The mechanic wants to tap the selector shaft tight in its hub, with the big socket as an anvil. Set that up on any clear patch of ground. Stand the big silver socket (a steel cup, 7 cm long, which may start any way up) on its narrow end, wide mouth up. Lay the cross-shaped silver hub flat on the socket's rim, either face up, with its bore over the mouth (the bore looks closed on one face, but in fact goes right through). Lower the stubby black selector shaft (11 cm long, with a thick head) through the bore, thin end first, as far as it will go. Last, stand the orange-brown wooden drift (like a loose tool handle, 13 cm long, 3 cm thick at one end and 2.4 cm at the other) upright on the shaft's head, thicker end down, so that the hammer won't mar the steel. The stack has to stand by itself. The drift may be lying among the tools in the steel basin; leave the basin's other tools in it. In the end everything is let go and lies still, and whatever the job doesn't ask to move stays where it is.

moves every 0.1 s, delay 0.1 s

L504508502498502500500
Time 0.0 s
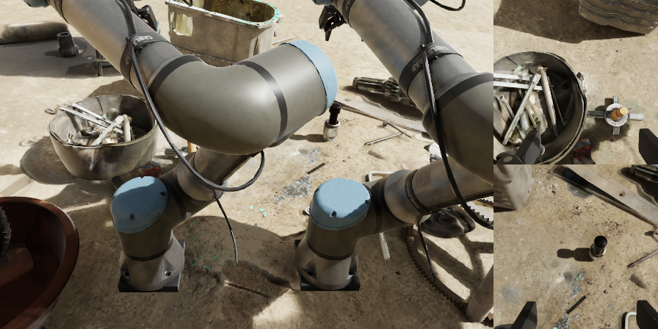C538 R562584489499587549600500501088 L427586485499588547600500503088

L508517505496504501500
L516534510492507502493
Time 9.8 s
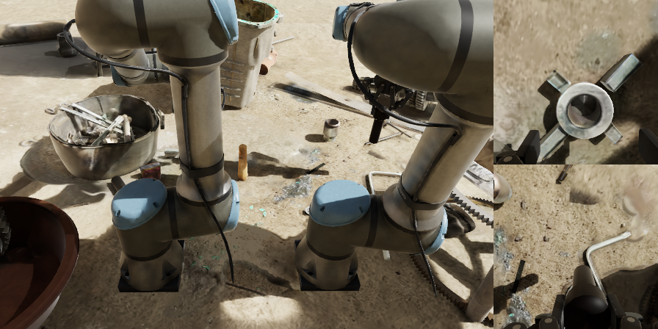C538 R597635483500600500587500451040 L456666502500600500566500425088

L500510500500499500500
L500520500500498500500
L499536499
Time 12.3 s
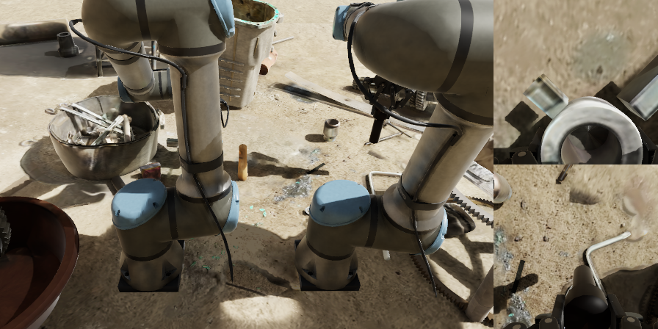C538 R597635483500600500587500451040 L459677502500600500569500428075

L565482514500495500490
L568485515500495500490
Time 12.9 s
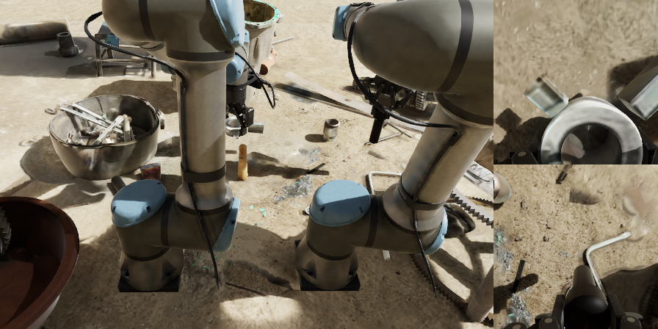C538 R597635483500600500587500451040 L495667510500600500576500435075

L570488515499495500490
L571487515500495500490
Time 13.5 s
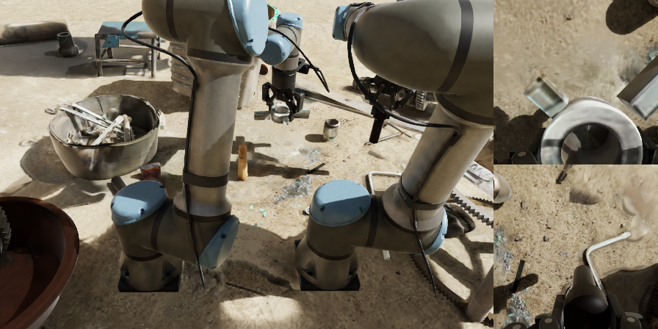C538 R597635483500600500587500451040 L533659519500600500582500443075

L569488515500495500490
L570488514499495500490
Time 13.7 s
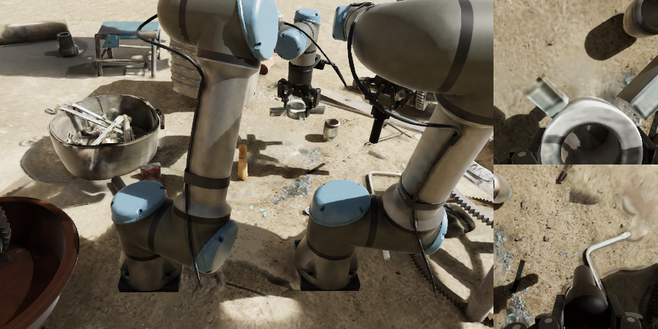C538 R597635483500600500587500451040 L546657522501600500584500445075

L563489513500495500490
L557491511500496500490
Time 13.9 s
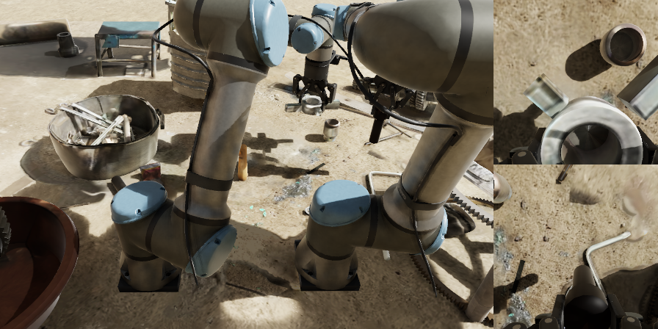C538 R597635483500600500587500451040 L558654524501600500585499448075

L539495508500497501490
L528497506
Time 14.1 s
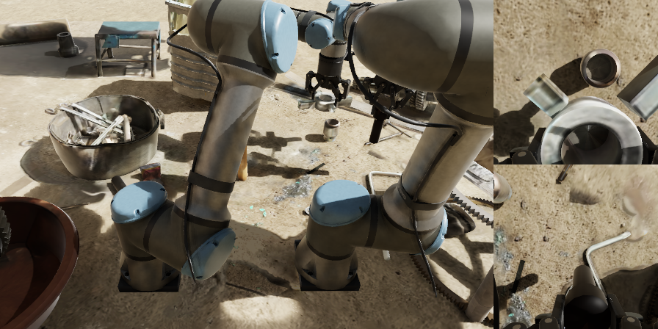C538 R597635483500600500587500451040 L568652526501600500587500450075

L512500502
L506500501
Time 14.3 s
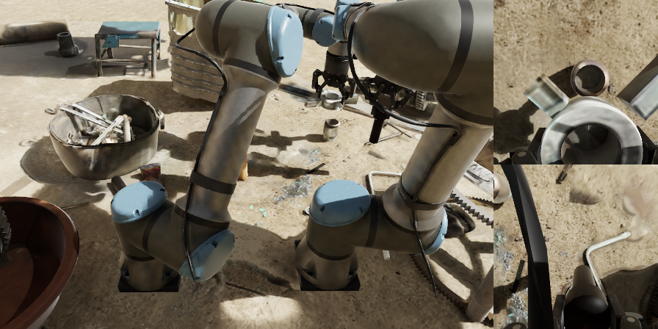C538 R597635483500600500587500451040 L572651527500600500587500451075

hold
hold
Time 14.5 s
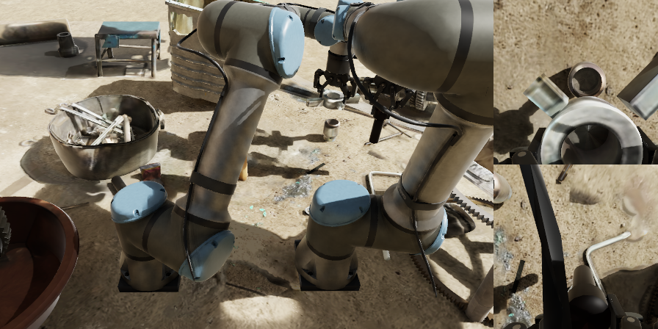C538 R597635483500600500587500451040 L573651527500600500587500451075

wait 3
L504509505
L507517510
L512531517500499499490
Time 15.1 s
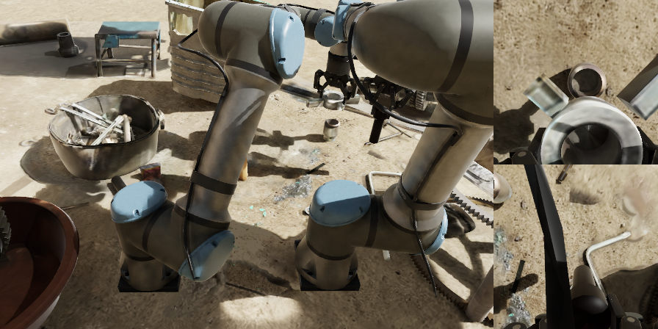C538 R597635483500600500587500451040 L573653528500600500587500451075

L515538520
L511538515
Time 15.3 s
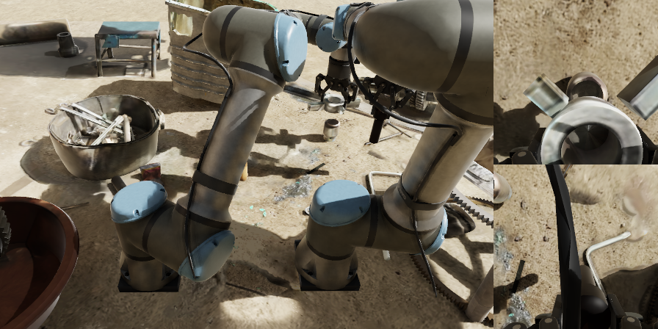C538 R597635483500600500587500451040 L576659531500600500587500451075

L505532509
L501522502
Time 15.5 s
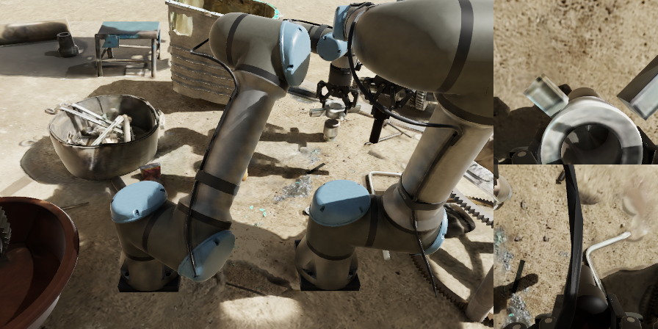C538 R597635483500600500587500451040 L578666534501600500588499452075

L500517500
L499507499500500500514
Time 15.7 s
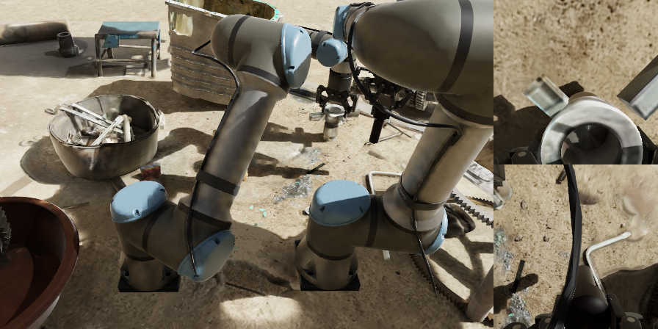C538 R597635483500600500587500451040 L578669535501600500588499452075

L499504499500500500513
L500501500500500500513
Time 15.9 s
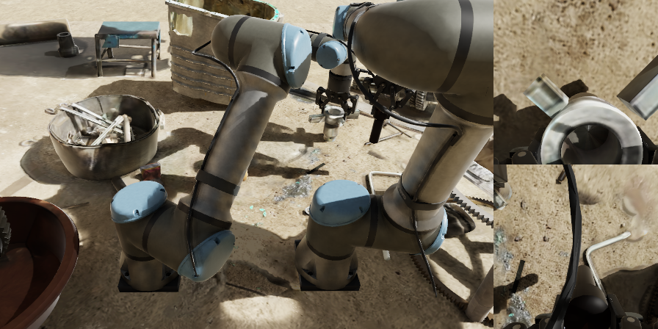C538 R597635483500600500587500451040 L578671535501600500588499452078

L499500500500500500506
L499501499
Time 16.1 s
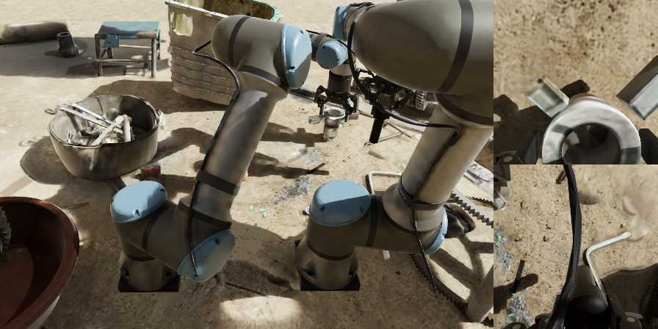C538 R597635483500600500587500451040 L578671535501600500588499452088

hold
hold
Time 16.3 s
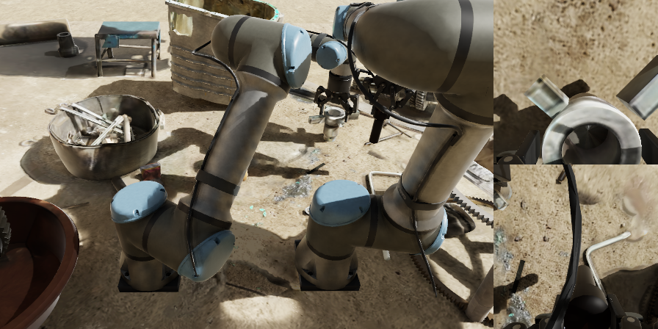C538 R597635483500600500587500451040 L578671535501600500588499452087

hold
hold
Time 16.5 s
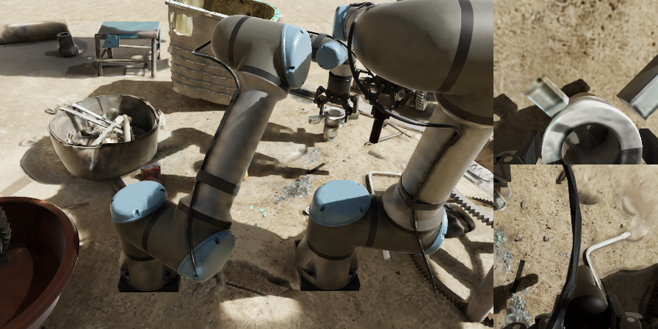C538 R597635483500600500587500451040 L578671534501600500588499452087

L500489500
L500478500
L496465497
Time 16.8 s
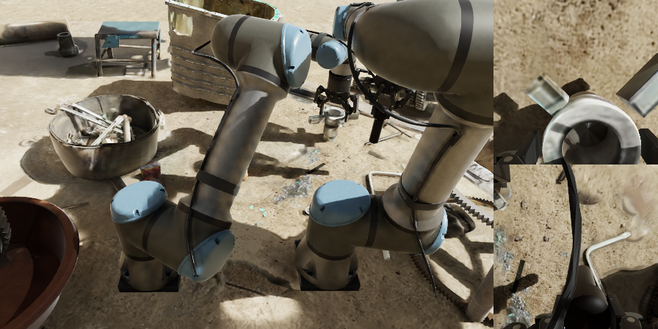C538 R597635483500600500587500451040 L578669534501600500588499452087

L491460494
L475467483
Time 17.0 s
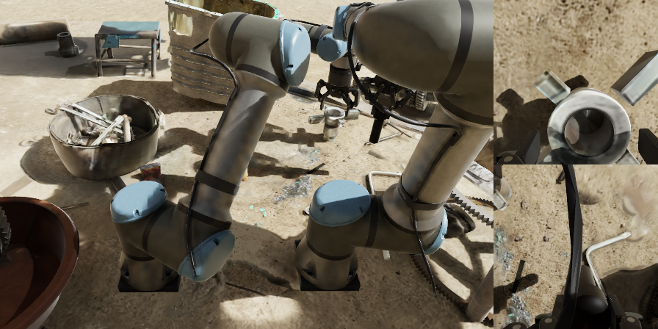C538 R597635483500600500587500451040 L577663534501600500588499452087

L462480473
L448489462500500501492
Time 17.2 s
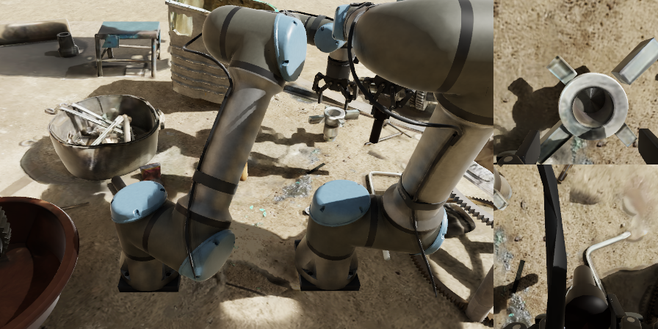C538 R597635483500600500587500451040 L572657530501600500588499452087

L443489459500500500492
L438490456500500500488
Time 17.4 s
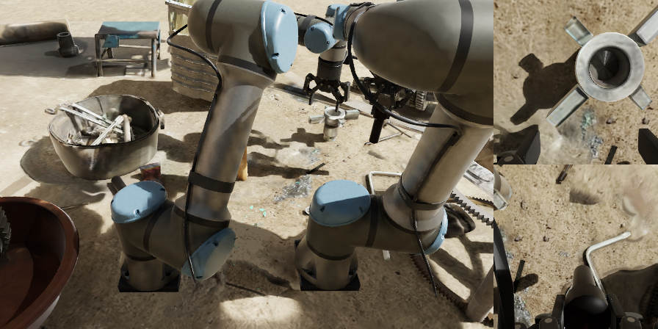C538 R597635483500600500587500451040 L563655523500600500588500452083

L438490456
R497499508 L439491456500500500492
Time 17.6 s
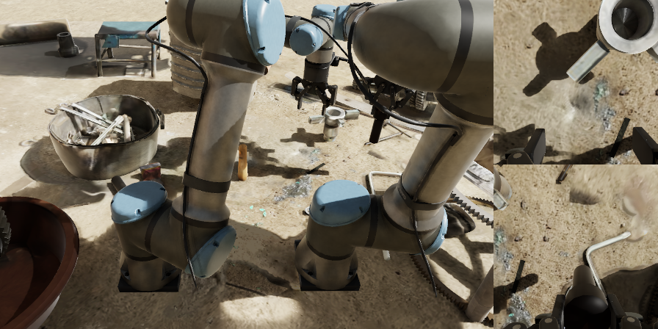C538 R597635483500600500587500451040 L551653515500600500588499452077

R494498517 L438491455
R487496533 L439492456500500500492
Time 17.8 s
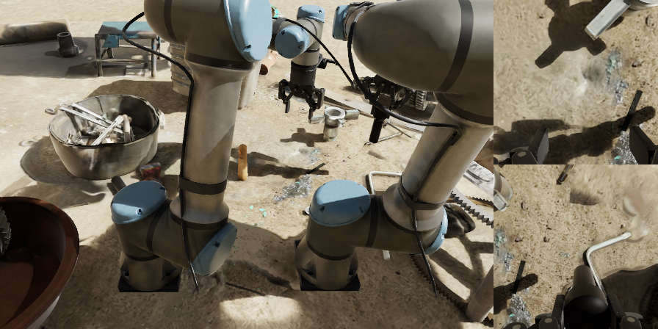C538 R597635484500600500587500451040 L540651506500600500588499452073

R484496543 L439491455
R479494555 L439492456500500501492
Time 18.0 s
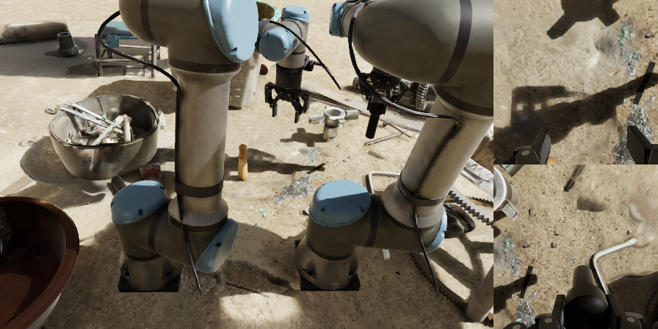C538 R594634490500600500587500451040 L528650498500600500588499452069

R478494560 L438491455
R476493564 L444493460500500500493
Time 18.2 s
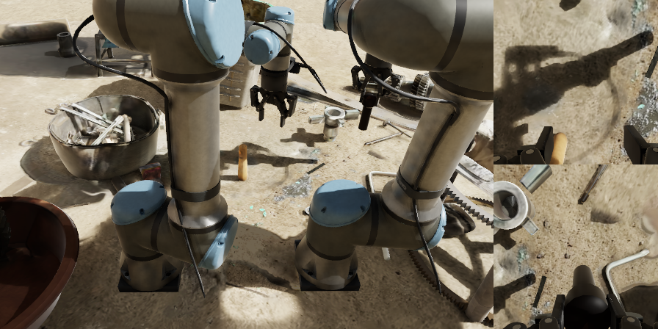C538 R591632501500600500587500451040 L517648490500600500588500452065

R476494563 L450493463
R477494560 L465496474500500500495
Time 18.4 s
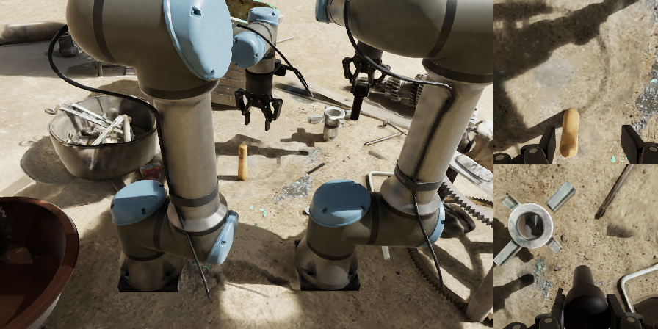C538 R587631512500600500587500451040 L507647482500600500588500452061

R478495557 L475497481
R483502545 L488499492
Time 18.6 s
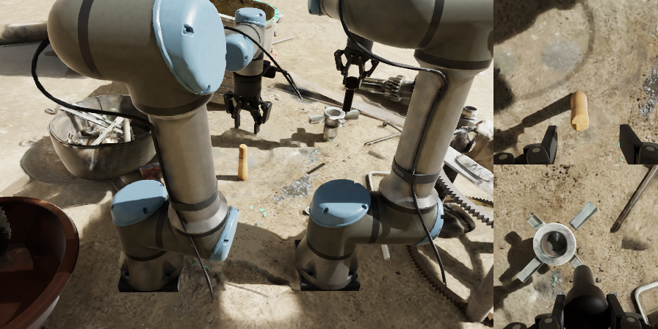C538 R583630523500600500587500451040 L500646478500600500588500452059

R486509534 L495500496
R492516517 L500501500
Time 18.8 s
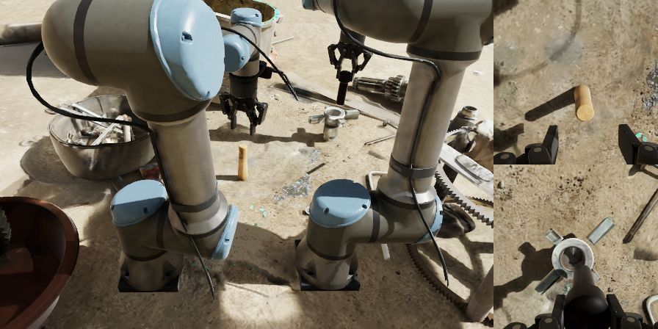C538 R580630532500600500587500451040 L498645476500600500588500452058

R495517509
R499513502
